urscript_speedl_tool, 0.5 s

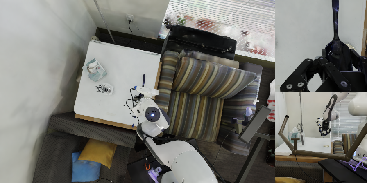R 30 926 16, -11 96 26, 97 16 -17, 52. Camera 1056, 0 100 6, 100 0 0

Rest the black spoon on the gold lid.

speedl(in_tool([-0.032, 0.055, 0.063, -0.14, 0.32, -0.25]), a=5)
rq_move(218)
